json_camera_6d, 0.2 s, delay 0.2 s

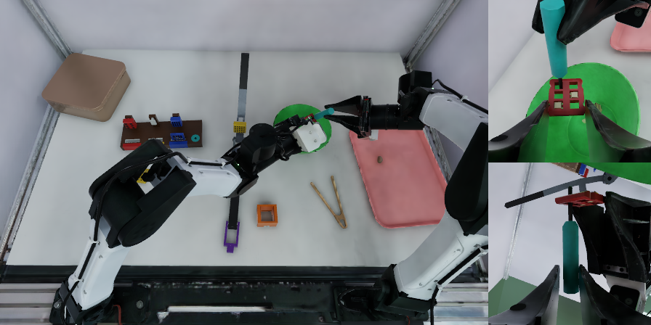R 204 -115 674, -88 -6 48, -12 99 -9, 15. L 155 -92 717, 80 -50 32, 50 86 11, 35. Camera 715, 2 -44 -90
{"right": {"position": [0.204, -0.115, 0.674], "rotation": [0.466, 0.137, 0.874, -0.116, 0.989, -0.094], "gripper": 0.015}, "left": {"position": [0.155, -0.092, 0.717], "rotation": [0.325, -0.073, -0.943, 0.498, 0.861, 0.106], "gripper": 0.035}}

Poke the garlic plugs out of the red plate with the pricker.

{"right": {"position": [0.207, -0.117, 0.652], "rotation": [0.472, 0.135, 0.871, -0.122, 0.989, -0.087], "gripper": 0.000}, "left": {"position": [0.154, -0.093, 0.717], "rotation": [0.326, -0.075, -0.942, 0.510, 0.853, 0.108], "gripper": 0.021}}
